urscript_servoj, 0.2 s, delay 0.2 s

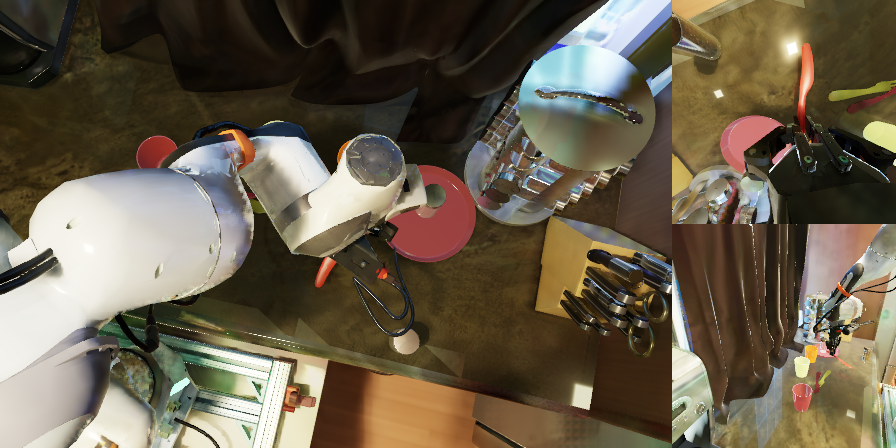R joints -17 6 -24 -143 4 148 -26, 344 -311 72, -2 1 -100, 33 94 0, 16. Camera 146 -314 1024, 20 4 -98, 22 -98 0
servoj([-0.2967, 0.1124, -0.4239, -2.5010, 0.0768, 2.5842, -0.4518])
rq_move(209)

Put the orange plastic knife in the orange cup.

servoj([-0.2363, -0.1382, -0.4527, -2.6430, 0.2885, 2.7642, -0.8359])
rq_move(255)
